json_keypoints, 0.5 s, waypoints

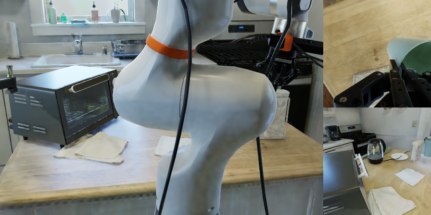R 500 -245 201, 2 13 -99, 7 99 13, 3. Camera -501 -3 468, 95 9 -31, 10 -100 0
{"arm": {"points": [497.6, -261.1, 320.1, 499.1, -256.9, 199.6, 500.8, -233.8, 202.7]}}

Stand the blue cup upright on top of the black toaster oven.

{"arm": {"points": [511.6, -99.3, 426.0, 511.8, -93.0, 305.8, 513.5, -73.2, 308.5]}}
